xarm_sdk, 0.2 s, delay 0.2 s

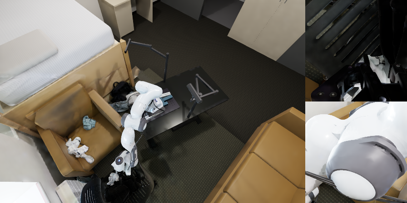R 563 471 40, 24 21 -95, 35 89 28, 28. Camera 300 683 1691, -22 -45 -86, -90 44 0
arm.set_servo_cartesian([563.4, 470.9, 40.3, 163.4, 8.0, 156.5])
arm.set_gripper_position(271)

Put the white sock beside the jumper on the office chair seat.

arm.set_servo_cartesian([550.1, 471.0, 0.1, 164.9, 8.0, 157.5])
arm.set_gripper_position(0)
